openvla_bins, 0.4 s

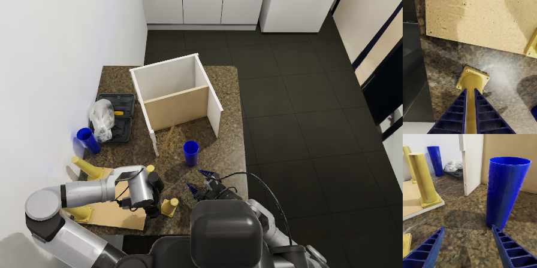R -32 185 1154, -75 -45 49, 65 -66 39, 75. L -172 290 1092, 3 47 88, -12 -88 47, 14. Camera 1172, 2 -49 -87

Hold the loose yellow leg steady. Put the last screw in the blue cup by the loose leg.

118 169 107 130 113 102 159 128 132 131 126 125 132 35
